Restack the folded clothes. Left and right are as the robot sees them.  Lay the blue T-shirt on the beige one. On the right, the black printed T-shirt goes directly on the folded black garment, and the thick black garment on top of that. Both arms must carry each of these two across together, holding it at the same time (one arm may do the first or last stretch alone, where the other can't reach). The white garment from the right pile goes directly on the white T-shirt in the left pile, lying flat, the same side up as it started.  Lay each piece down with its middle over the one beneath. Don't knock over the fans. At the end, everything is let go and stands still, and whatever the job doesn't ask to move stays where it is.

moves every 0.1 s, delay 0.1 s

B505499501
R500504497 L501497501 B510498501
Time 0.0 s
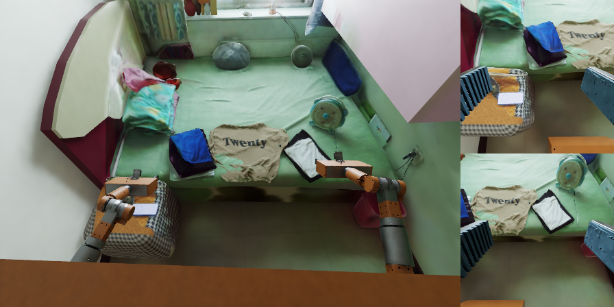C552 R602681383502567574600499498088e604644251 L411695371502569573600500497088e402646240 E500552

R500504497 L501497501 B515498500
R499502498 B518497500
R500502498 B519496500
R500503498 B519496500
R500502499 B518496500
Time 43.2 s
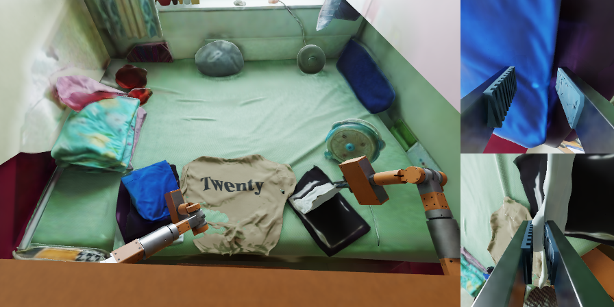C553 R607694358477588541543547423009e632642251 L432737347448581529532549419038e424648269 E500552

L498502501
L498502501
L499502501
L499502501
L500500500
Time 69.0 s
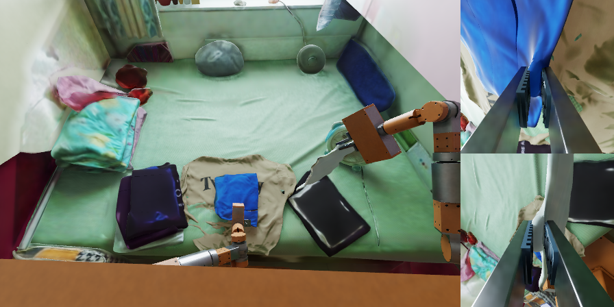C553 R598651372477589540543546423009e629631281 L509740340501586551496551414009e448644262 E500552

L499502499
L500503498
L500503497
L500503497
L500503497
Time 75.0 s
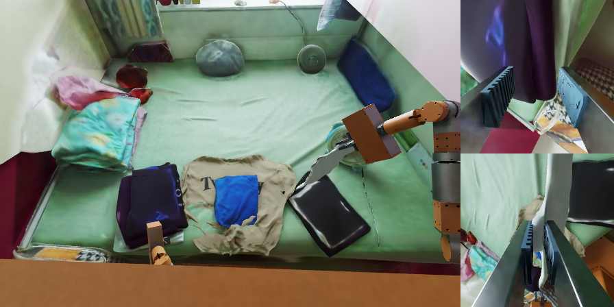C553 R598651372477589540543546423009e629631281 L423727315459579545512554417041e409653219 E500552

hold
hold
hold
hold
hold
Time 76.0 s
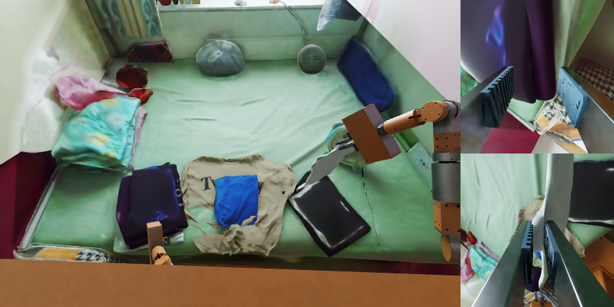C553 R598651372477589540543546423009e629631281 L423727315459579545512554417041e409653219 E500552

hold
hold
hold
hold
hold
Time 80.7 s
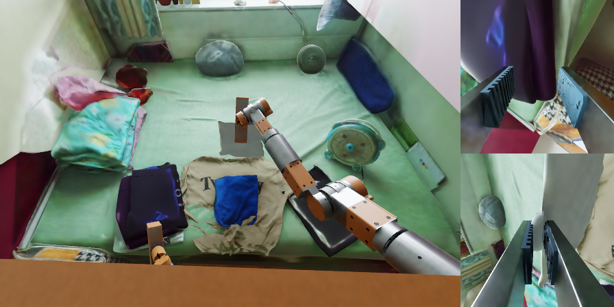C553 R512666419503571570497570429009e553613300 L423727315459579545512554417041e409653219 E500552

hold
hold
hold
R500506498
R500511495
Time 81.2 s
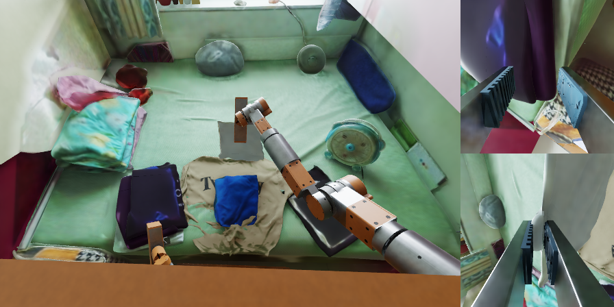C553 R512666419503571571497571429009e553613300 L423727315459579545512554417041e409653219 E500552

R500512495500499500492
R500511493
R501511491
R500511491
R500511491
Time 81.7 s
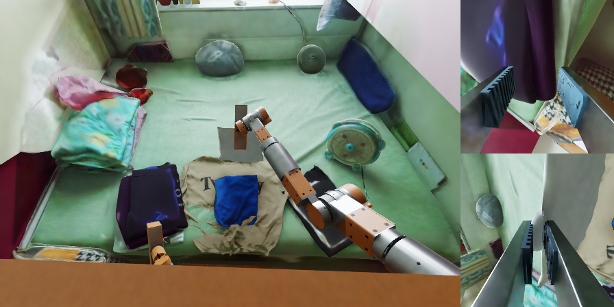C553 R511672415502571570498570429009e553617297 L423727315459579545512554417041e409653219 E500552

R500511490
R500512490
R500509492
R500507491
R500507489
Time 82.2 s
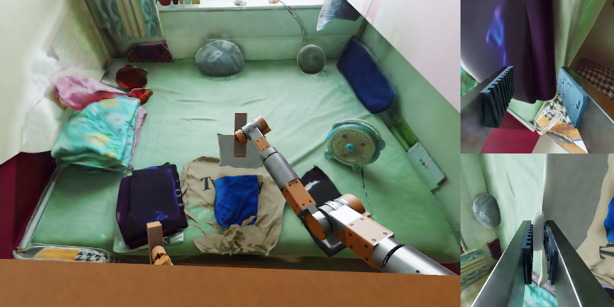C553 R511676410502571571498571429009e553622292 L423727315459579545512554417041e409653219 E500552

R500508487
R500508487
R500508487
R500507488
R500507488
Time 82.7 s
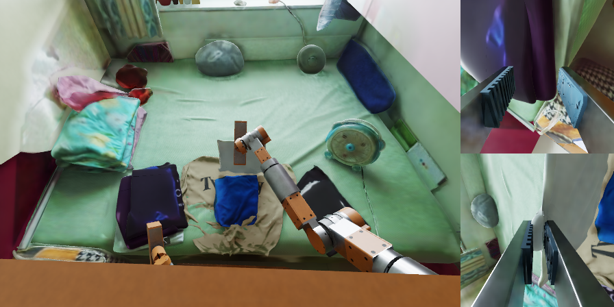C553 R511681403502571570498570429009e554628286 L423727315459579545512554417041e409653219 E500552

R500506491
R500506491
R500507489
R500508488
R500509488499500501492
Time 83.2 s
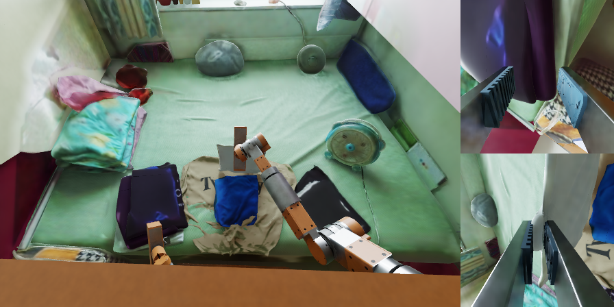C553 R511683398502571571497571429009e554631281 L423727315459579545512554417041e409653219 E500552

R500509488
R501508488
R500508488
R500506491
R500507491499500500492
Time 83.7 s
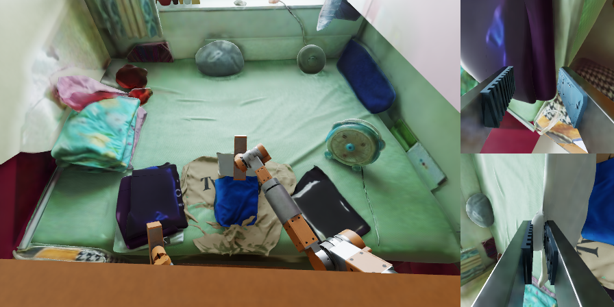C553 R510688392502572570497570428009e555635276 L423727315459579545512554417041e409653219 E500552

R500508490
R500509489499500500492
R500510489
R500509489499500500492
R500509489e504504496
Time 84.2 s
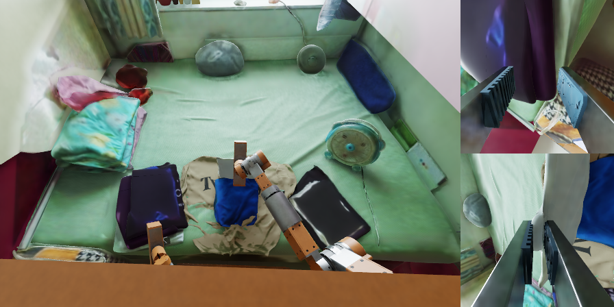C553 R510692387502573569497569427009e555637272 L423727315459579545512554417041e409653219 E500552

R500509489499500500492e504504496
R501507492
R500508492499500500492
R500510491
R500511490498500500492
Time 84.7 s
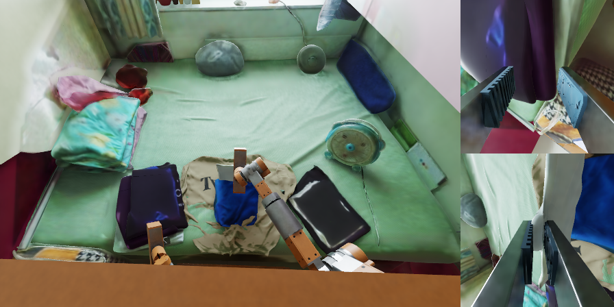C553 R510696382502574568497568426009e556639269 L423727315459579545512554417041e409653219 E500552

R500511490
R500510491
R500511490498500500492
R500511489
R500507493
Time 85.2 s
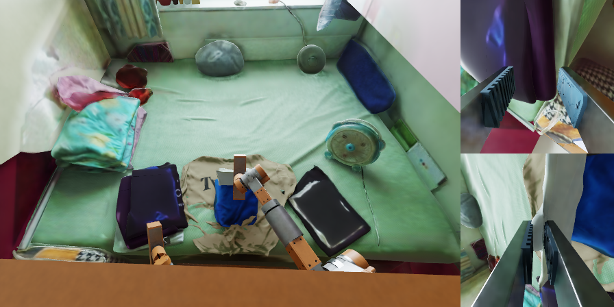C553 R510702377502576565497565424009e556641266 L423727315459579545512554417041e409653219 E500552

R500508493
R500510492499500500492
R500511490498500500492
R500511490
R501511490498500500492
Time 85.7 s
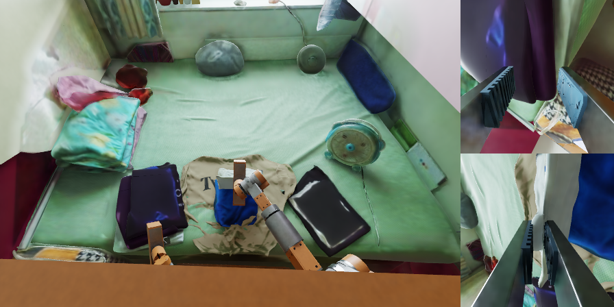C553 R509706373501576564497565424009e557642263 L423727315459579545512554417041e409653219 E500552

R500511490
R500511491
R500508494
R501508494498501500492
R501510492
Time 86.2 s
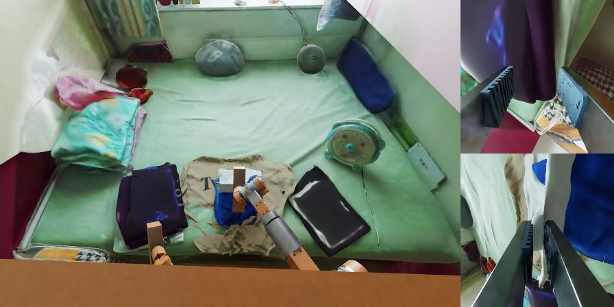C553 R509711369501578563497563422009e557643261 L423727315459579545512554417041e409653219 E500552

R500511491
R500512490498500500492
R500512490
R500511491
R500511490498500500492
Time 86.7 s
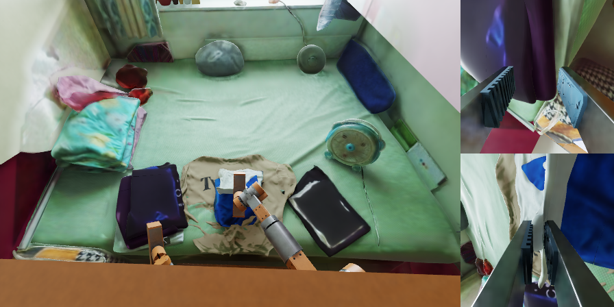C553 R510717364502579561497561421009e557643259 L423727315459579545512554417041e409653219 E500552

R500508492
R500508493
R500511492499500500492
R500512491
R501511491498500500492
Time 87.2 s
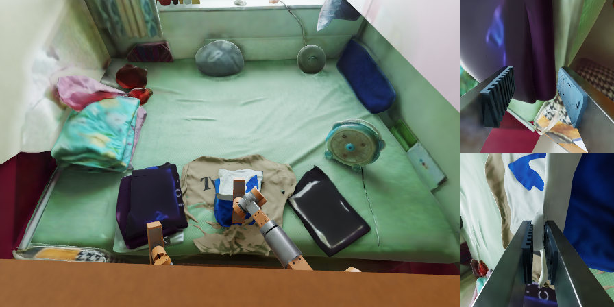C553 R509721361502580560497560420009e557644257 L423727315459579545512554417041e409653219 E500552

R501511491
R500512491498500500492
R500511492
R500509493
R500509493499500500492
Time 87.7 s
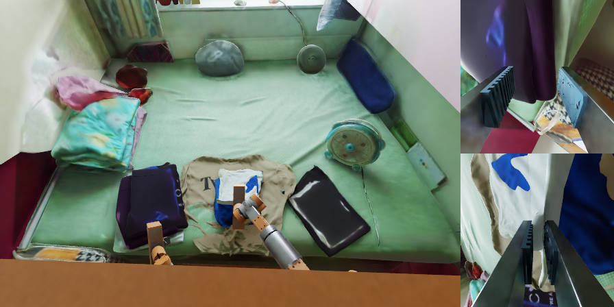C553 R509727356501582557497557418009e557644256 L423727315459579545512554417041e409653219 E500552

R500510492498500500492
R500510493
R500509494498500500492
R500508494
R501507494
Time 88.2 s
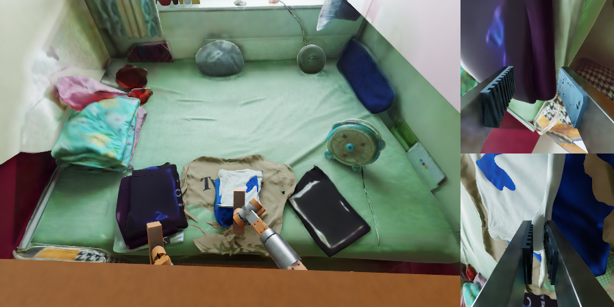C553 R510732353502584555498555416009e557644255 L423727315459579545512554417041e409653219 E500552

R500507495499501500492
R500506495
R500505496
R500505496499500500492
R500504497
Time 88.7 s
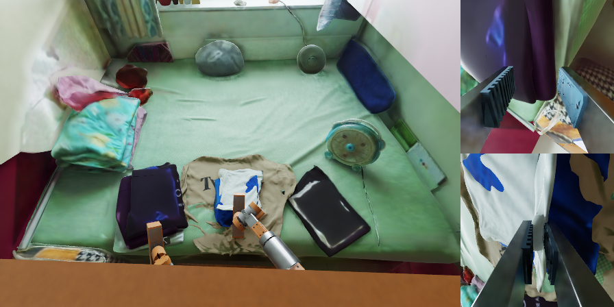C553 R509735350502585553497553416009e556644254 L423727315459579545512554417041e409653219 E500552

R500504497
R500503498
R500503498499500500492
R500503498
R500503498
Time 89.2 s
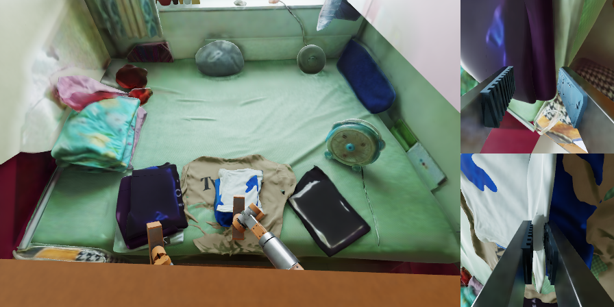C553 R509737348502585552497552415009e556644254 L423727315459579545512554417041e409653219 E500552

R500503497
R500503498499500500492
R500504498
R500504497
R500503497499500500492
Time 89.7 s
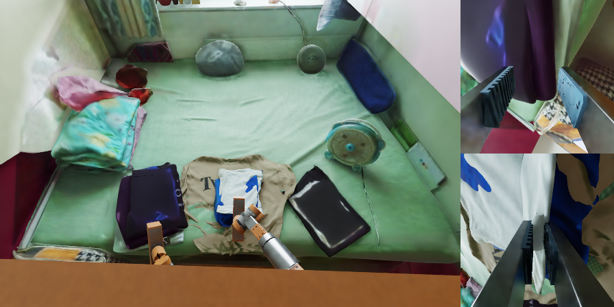C553 R509739347502586552496552414009e556644254 L423727315459579545512554417041e409653219 E500552

R500503497
R500503498
R500502498
hold
hold
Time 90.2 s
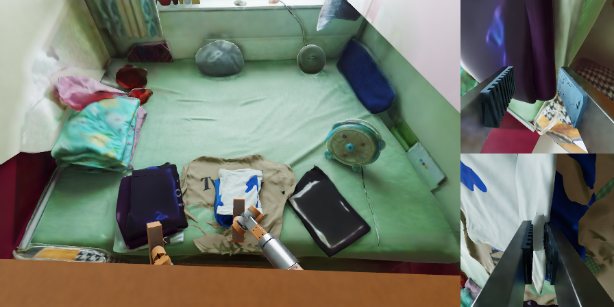C553 R509739346502586551496551414009e556644254 L423727315459579545512554417041e409653219 E500552

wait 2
R501501500499500500507
hold
R500500500500500500514
R500500500500500500511
R501497499499500500516
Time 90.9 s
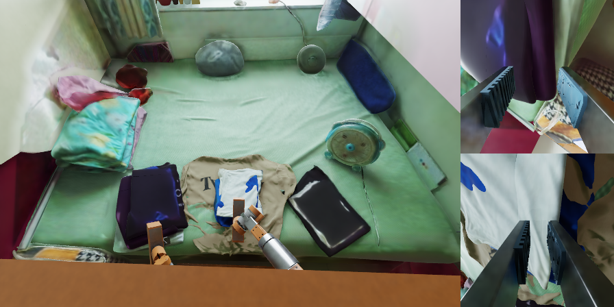C553 R509739346502586551497551414022e556645253 L423727315459579545512554417041e409653219 E500552

R500494498499500500510
R500486494500500500509
R500478491
R500469488500500500511
R500462489500500500509
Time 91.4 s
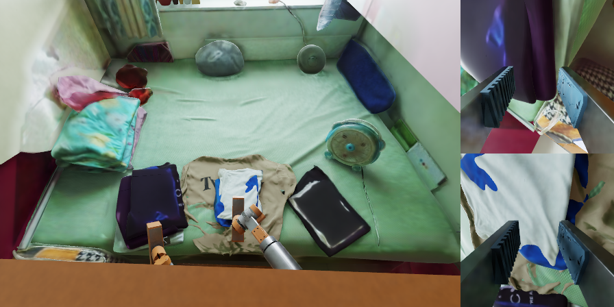C553 R509729343502586551498551414040e557646248 L423727315459579545512554417041e409653219 E500552

R499457490500500501518
R499454490500500501514
R499455491500500500520
R499457492500500500514
R499468494500500501511
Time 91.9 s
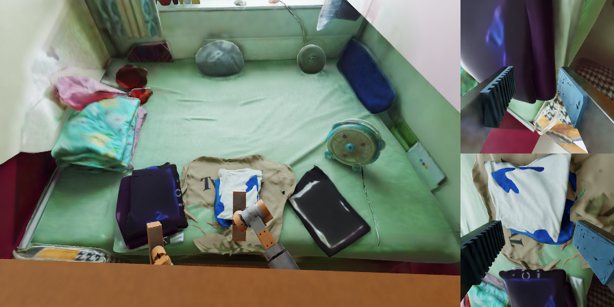C553 R509706338502586550498550414072e556647239 L423727315459579545512554417041e409653219 E500552

R499480496500500501505
R499491498
hold
hold
hold
